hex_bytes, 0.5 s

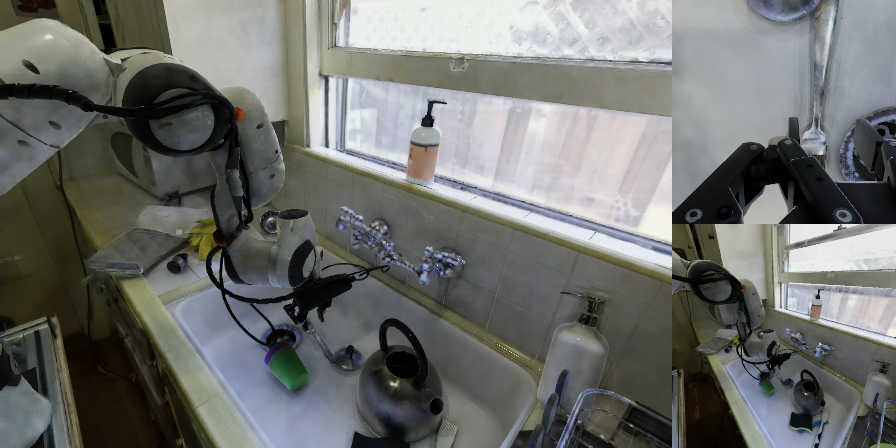R -48 671 707, 12 99 8, -84 14 -53, 46. Camera 559, 1 46 89, 100 -2 0

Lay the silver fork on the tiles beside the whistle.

86D7F9A3A8057FC7F1AE3
